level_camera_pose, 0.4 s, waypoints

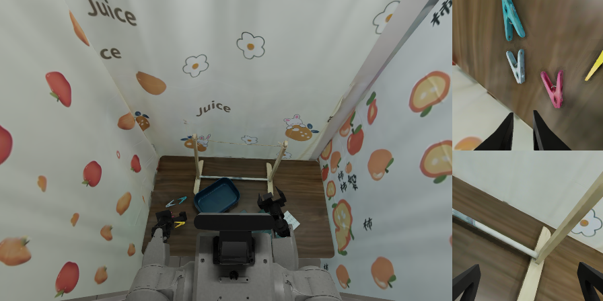R 205 1148 376, -16 35 92, 90 -32 29, 89. L -318 1210 278, -14 82 56, 21 58 -79, 18. Camera 1304, -1 88 47, 100 1 0
R551787344484535592590468529089 L420803319486582556521558421018

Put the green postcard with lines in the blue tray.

R541795332472550582563445555089 L420803319486582556521558421019
